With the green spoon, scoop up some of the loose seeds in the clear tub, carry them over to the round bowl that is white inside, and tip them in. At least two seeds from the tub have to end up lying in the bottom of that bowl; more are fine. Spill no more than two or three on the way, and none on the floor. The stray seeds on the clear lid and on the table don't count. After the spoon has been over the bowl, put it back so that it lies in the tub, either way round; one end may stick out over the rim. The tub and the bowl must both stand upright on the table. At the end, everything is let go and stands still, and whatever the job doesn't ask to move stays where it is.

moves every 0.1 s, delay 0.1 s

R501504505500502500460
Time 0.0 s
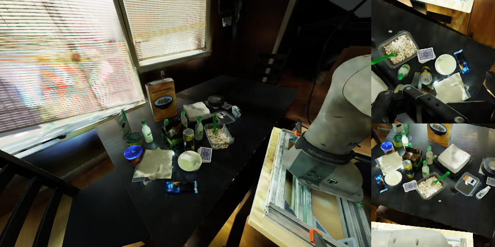C537 R528510340510599492461497408088e634453307

R502508509499504499460
R504519520498508499460
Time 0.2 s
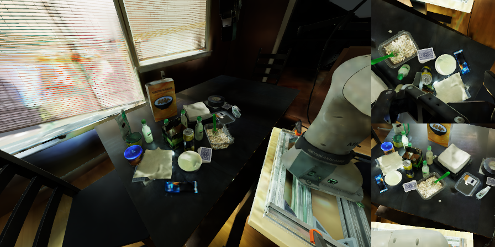C537 R528510340510599492461497408075e634453307

R506528531497512498469
R508540544496517498479
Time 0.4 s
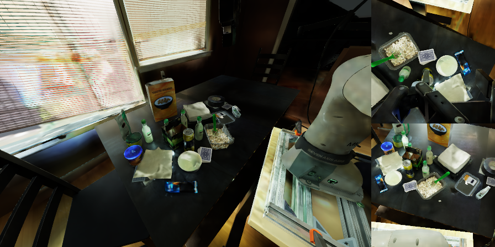C537 R529513343511599490457496410056e633453307

R509549553495521497488
R510555558495524496500
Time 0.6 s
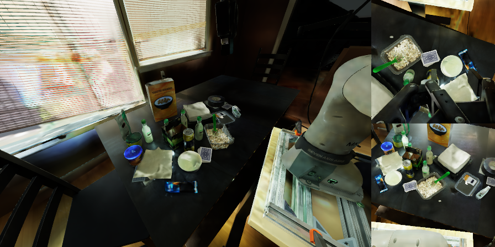C537 R530519350511598486449494414044e631452309

R511557560495525496500
R511558561495525495500
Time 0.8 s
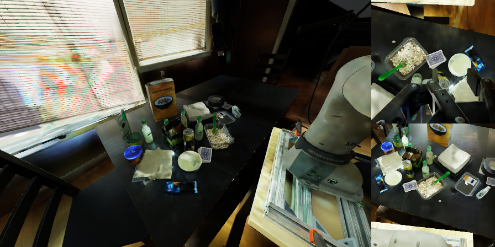C537 R532528359511598482439492421044e627451311

R511557561495525495500
R510557561495526495500
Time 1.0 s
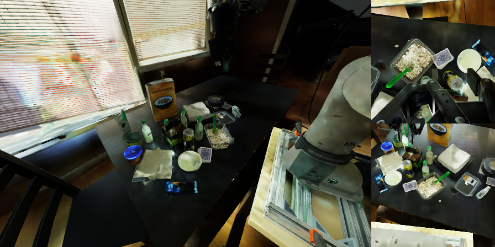C537 R533534366511597478432492427044e624451313

R510557561495526495500
R509557561495526495500
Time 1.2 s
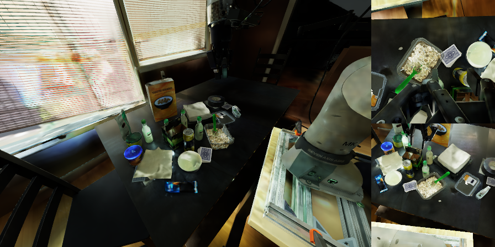C537 R536545378511596473421492439044e617450319

R508556560495526495500
R506555561494526496500
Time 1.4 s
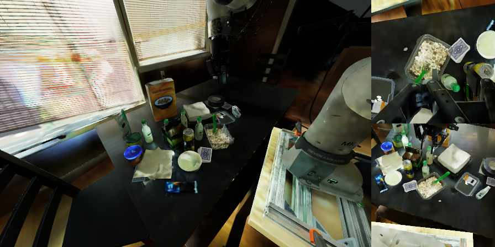C537 R539554386510595470414493449044e611450325

R503553562494526496500
R502554563493526496500
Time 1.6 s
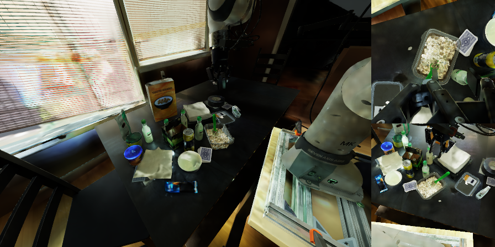C537 R540561393509594467410493457044e607451330

R501555564493526496500
R500558559493526496500
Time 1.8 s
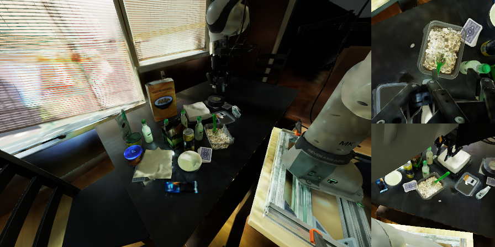C537 R542571403506592462404494472044e600453340

R499561554494525496500
R496564539495523496500
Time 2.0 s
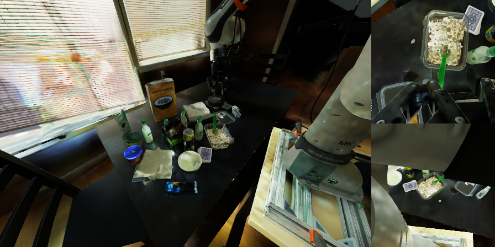C537 R544580411503591459401496484044e594457348

R494565527495520496500
R492561514496517497500
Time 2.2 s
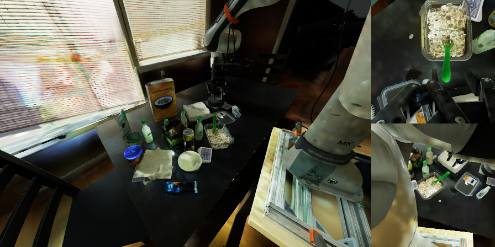C537 R544590415501590456400498494044e590462355

R492555506497515498500
R493541504498512499500
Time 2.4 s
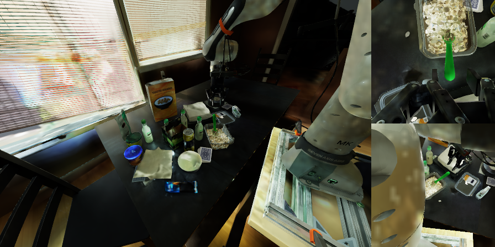C537 R544597415500589455400499499044e587465359

R493528503499509499500
R494513505500507500500
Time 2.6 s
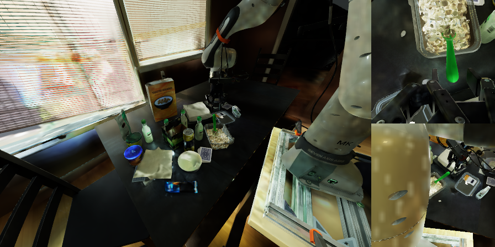C537 R544605415499589454400500503044e584468362

R493503506500505500500
R493498506500504501500
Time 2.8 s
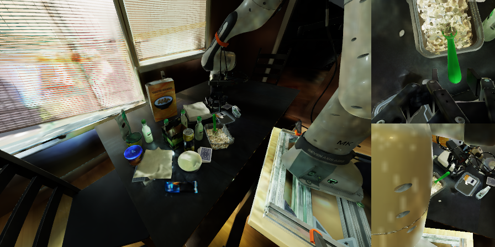C537 R544608415499588453400501505044e583469363

R493497506500504501500
R494498504500504501500
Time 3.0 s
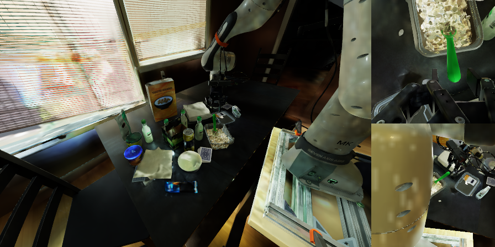C537 R543607415498589454400501505044e583469363

R495498503500504501500
R496499503
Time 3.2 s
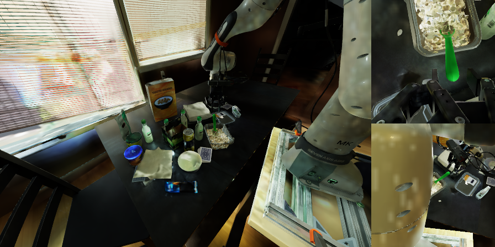C537 R543607415498589454400501506044e583469363

R498499502
R498500501
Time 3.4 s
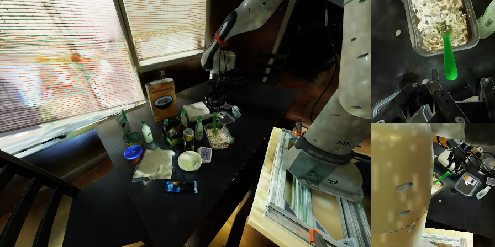C537 R542607416496589454400500508044e583469364

hold
hold
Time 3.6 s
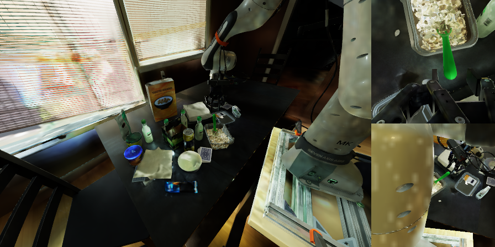C537 R542607416496589454400500509044e583469364

hold
hold
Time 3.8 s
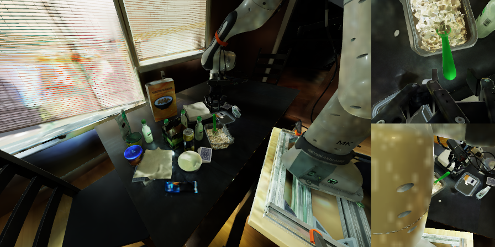C537 R542607416496588454400500509044e583469364

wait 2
R500505498
R499509496
R498518491
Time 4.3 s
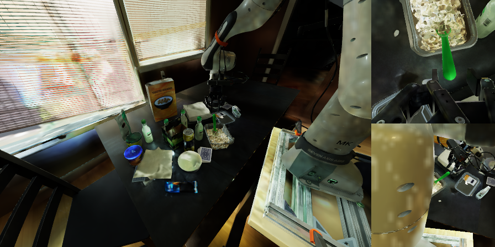C537 R542607416496588454400500509044e583470364

R498525486
R499527484
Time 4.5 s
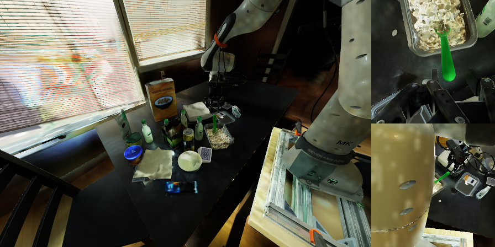C537 R541609415496588454400500509044e582470365

R501525483
R502520486
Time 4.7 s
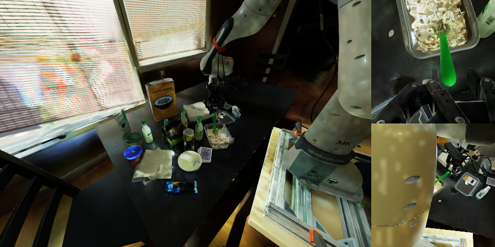C537 R540615413496588453400500510044e581472366

R503515488
R503509491
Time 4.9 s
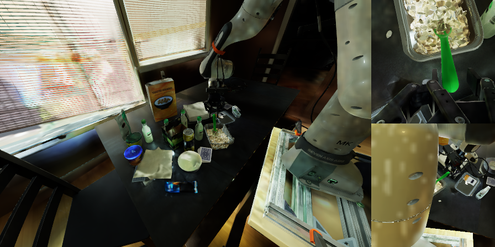C537 R540617412496588453401501510044e580473366

R503504493
R503501494
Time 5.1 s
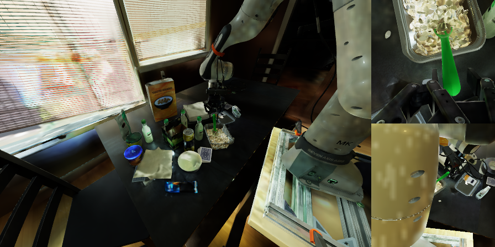C537 R540619411496588453401501510044e580473367

R503499494502498501500
R503500494502497501460
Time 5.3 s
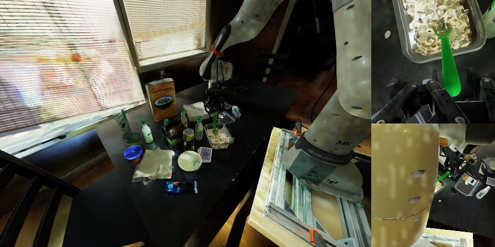C537 R540619411496588453401501510044e580474367

R503499494501498501460
R502497494501498501460
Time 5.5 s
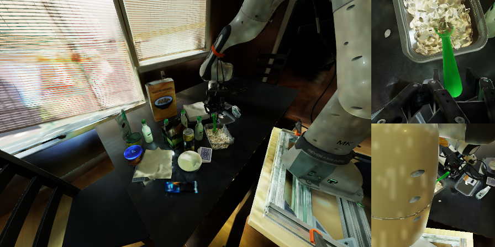C537 R541620411496589454400501509037e579473367

R502495497501499500469
R502489499501500500478
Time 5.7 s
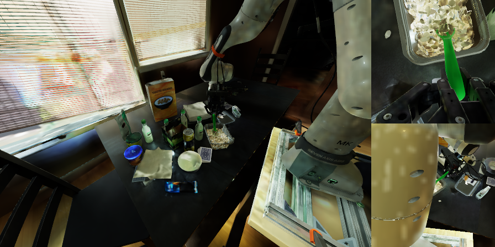C537 R541620410496589454400500508022e580473366

R502483500500500499478
R502480501500495498478
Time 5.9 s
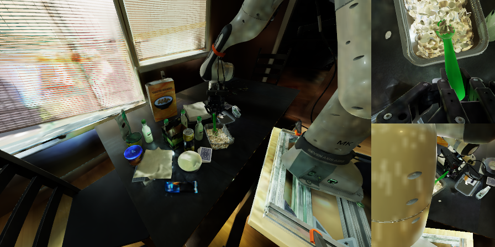C537 R540618410496589455400500508022e580472365

R504478502500489498490
R506480500500484497490
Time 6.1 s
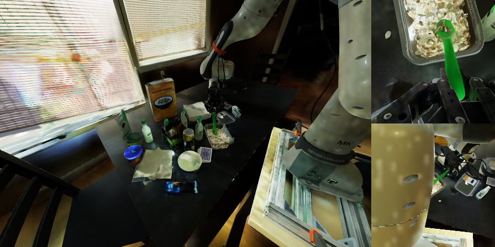C537 R540616410496590456400499507022e581471364

R508484501500482496490
R508490501500487496490
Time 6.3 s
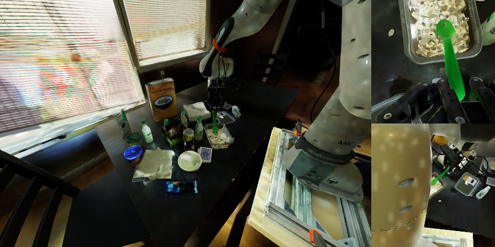C537 R540613410499590457400498499022e581469363

R508494502499492496490
R509497502498495496490
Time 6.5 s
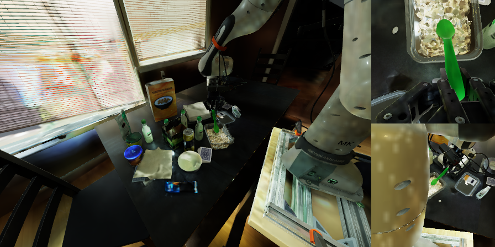C537 R539612410501591458400498493022e581469361

R510498503498496496490
R509498503498497496490
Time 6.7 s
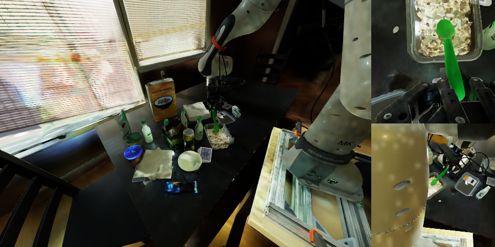C537 R539612410502591458400498492022e581469361

R508498503498497496490
R505498503499498497490
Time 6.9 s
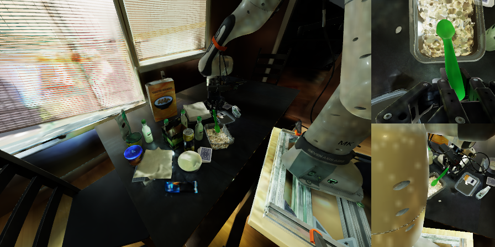C537 R541611409503590457400499491022e581469361

R502499504
R500501503
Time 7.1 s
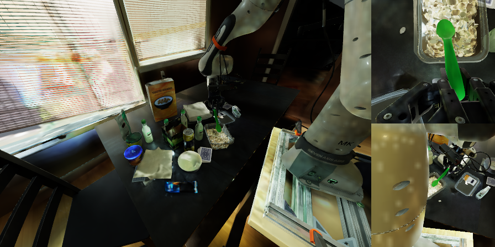C537 R542611410505590457401501489022e581469361

R499502502
R499503501
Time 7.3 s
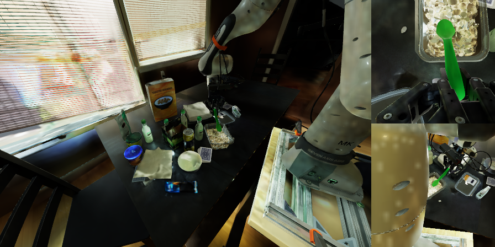C537 R542610410506590457401501489022e581469361

R499503501
R499503501
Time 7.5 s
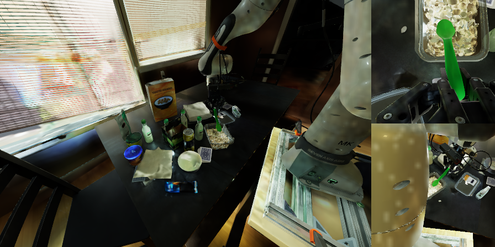C537 R542610410506590457401501489022e581469362

R499502501
hold
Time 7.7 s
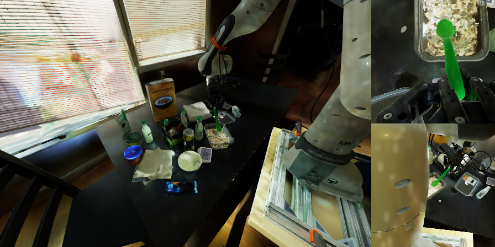C537 R542611410506590457401501489022e581469362

hold
hold
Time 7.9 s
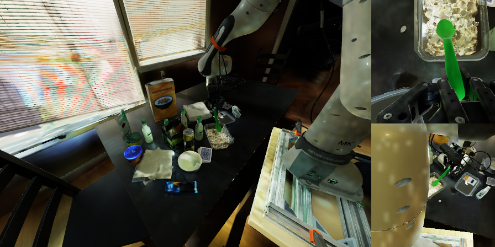C537 R542611410506590457401502490022e581469362

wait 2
R500503499
R500507500499501501490
R500511500
R500514501
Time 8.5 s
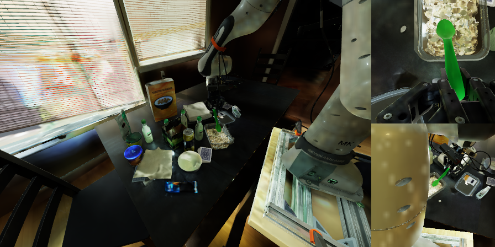C537 R542612410506590456401502490022e580470362

R499516502500502502490
R497516503500503502490
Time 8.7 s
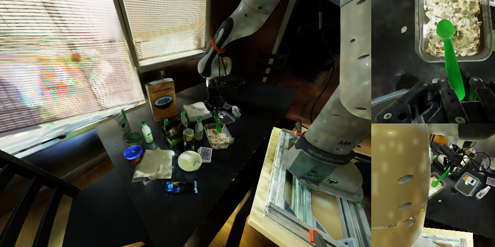C537 R542614410507589455401503490022e580471363

R496516504500503503490
R495516504501503504490
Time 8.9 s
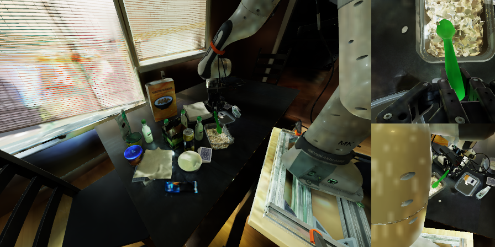C537 R543615410508589455401504490022e579472364

R494512505501503504490
R493509504501503504490
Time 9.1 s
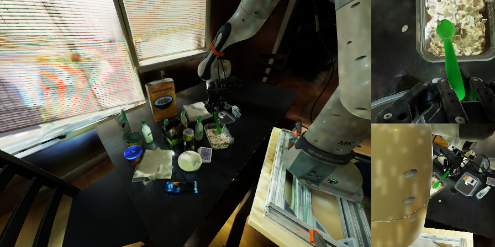C537 R543617410508589455401504490022e578472365

R493506500501503504490
R493505496501503504490
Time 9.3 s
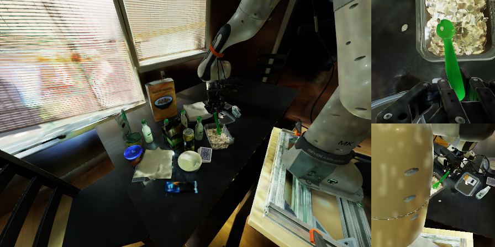C537 R543618410508589455401504490022e578473365

R494504491501503504490
R495505487501503504490
R495505483501502504490
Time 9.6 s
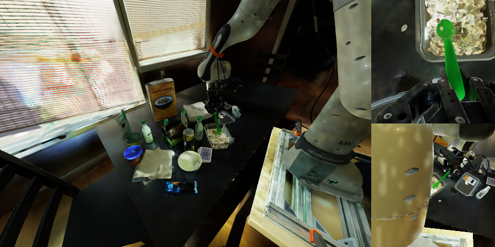C537 R543618409508589454401504491022e578473365

R495504480501502504490
R495503479501502504490
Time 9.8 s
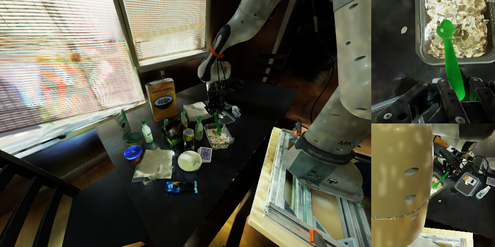C537 R543619408508588454401504490022e578473365

R496501478502503505490
R496500478502503505490
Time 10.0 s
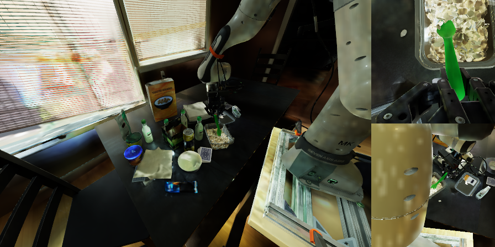C537 R543619406508588453401504490022e578473364

R497500478502503505490
R497499477502503504490
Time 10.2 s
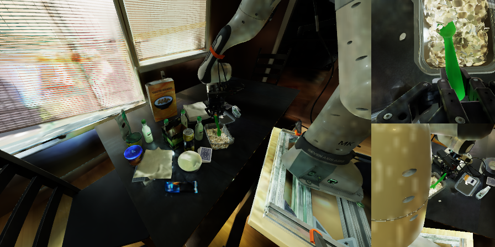C537 R543619403508588453401504491022e578472363

R497499477502502504490
R497499478502502504490
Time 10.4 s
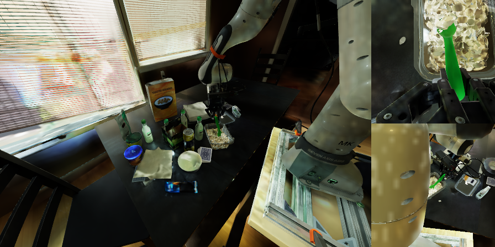C537 R544619402508588453401504490022e578471363

R497499479502503504490
R497499483502503504490
